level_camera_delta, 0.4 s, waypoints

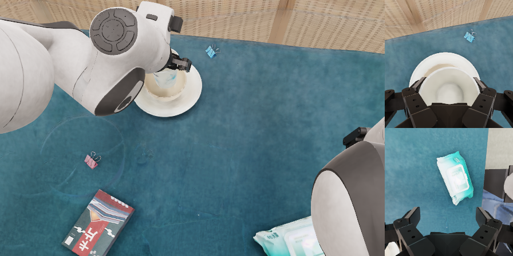R 231 488 122, 2 100 -1, -10 -1 -99, 85. L -62 639 486, 15 86 49, 95 1 -32, 67. Camera 788, 0 90 43, 100 0 0

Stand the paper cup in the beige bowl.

L490508496502498498501
